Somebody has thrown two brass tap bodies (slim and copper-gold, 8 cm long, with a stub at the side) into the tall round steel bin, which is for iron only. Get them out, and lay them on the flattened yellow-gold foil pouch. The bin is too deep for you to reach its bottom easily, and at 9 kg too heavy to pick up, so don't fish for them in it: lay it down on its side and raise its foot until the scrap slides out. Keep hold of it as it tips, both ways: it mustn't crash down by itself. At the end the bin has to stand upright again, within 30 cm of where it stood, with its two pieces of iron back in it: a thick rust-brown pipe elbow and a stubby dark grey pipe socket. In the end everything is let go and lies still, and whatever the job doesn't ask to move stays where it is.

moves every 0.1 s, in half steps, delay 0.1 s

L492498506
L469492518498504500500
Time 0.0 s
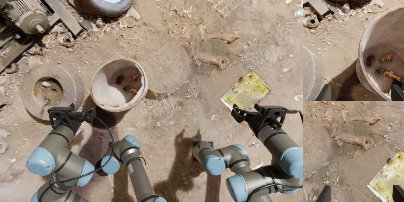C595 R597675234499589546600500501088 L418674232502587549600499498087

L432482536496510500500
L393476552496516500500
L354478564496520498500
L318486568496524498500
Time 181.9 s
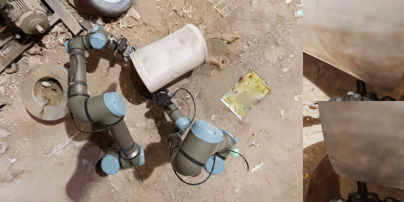C595 R495761252445548568578499563000 L473763296579538453454487412000

R496500502 L500506496
R496498504 L500506496
R494500504 L500508496
R494500504 L500508496
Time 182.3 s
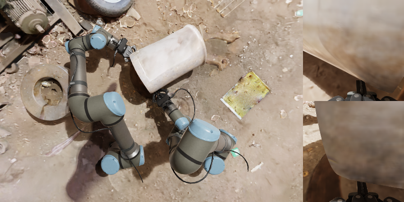C595 R494762252445548568578499563000 L473764296579538453454487412000

R496500502 L500508494
R496500502 L502508494
R496498502 L502506494
R496500502 L502506494
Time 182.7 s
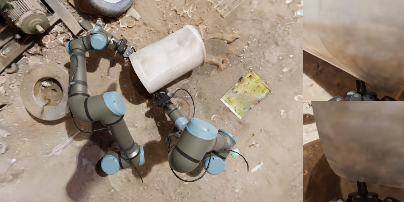C595 R494764252445548568578499563000 L473766296579538453454487412000

R496498504 L502504496
R496498504 L502506496
R496496504 L502504496
R496496504 L502504494
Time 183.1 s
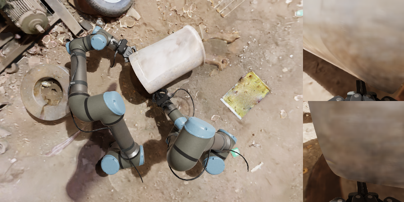C595 R494765252445548568578499563000 L472767296579538453454487412000

R496496502 L502504494
R496496502 L502504494
R496496502 L502502494
R496496502 L502504496
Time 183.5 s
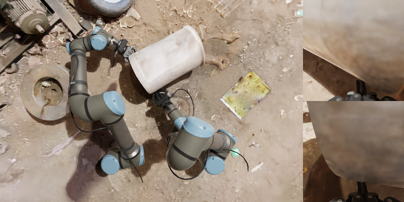C595 R494766252445548568578499563000 L472767296579538453454487412000

R496498502 L502504496
R498496502 L502502496
R498500502 L500502496
R498502500 L500502496
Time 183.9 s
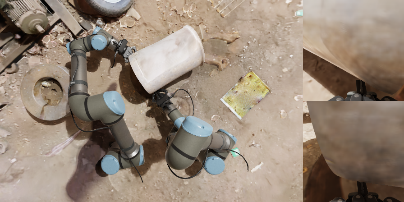C595 R494766252445547569578499563000 L472768296579538453454487412000

L500502496
R500502500 L500504498
R500502500 L500506498
L500506498
